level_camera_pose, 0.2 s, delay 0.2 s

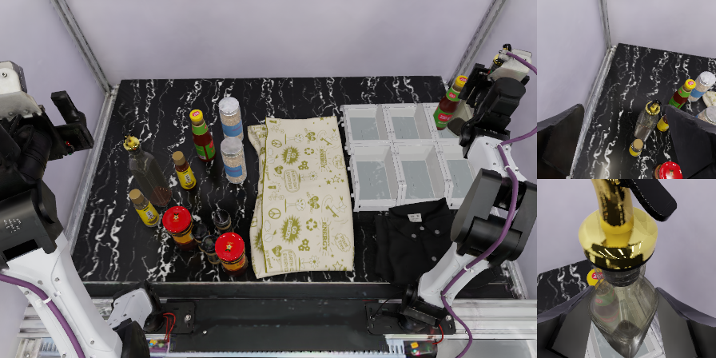R 522 704 684, 38 8 92, 92 0 -38, 63. L -372 491 409, -21 20 96, 98 -1 21, 86. Camera 953, -2 86 51, 100 2 0
R631676421538508592592500462063 L407623352479520596598499521086

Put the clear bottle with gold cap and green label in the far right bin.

R631688422537510592593500463023
